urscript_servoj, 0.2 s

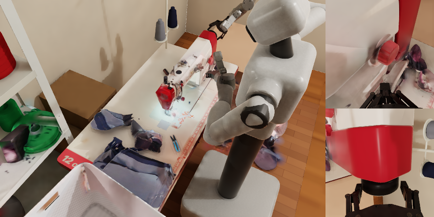R joints -69 70 64 -104 -2 -9 49, 382 -487 202, 58 17 -80, 81 -1 59, 72. L joints -24 -10 80 -77 -39 25 36, 320 -316 66, 58 -66 -48, -75 -66 1, 0. Camera 0 828 1080, 32 -57 -75, -88 -48 -1
servoj([-1.2073, 1.2282, 1.1108, -1.8191, -0.0277, -0.1567, 0.8615]) # right
rq_move(3) # right
servoj([-0.4222, -0.1808, 1.4001, -1.3399, -0.6879, 0.4298, 0.6233]) # left
rq_move(255) # left

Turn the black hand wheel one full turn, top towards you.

servoj([-1.2092, 1.2406, 1.0949, -1.8085, -0.0267, -0.1554, 0.8459]) # right
servoj([-0.4185, -0.1772, 1.4000, -1.3306, -0.6941, 0.4442, 0.6258]) # left
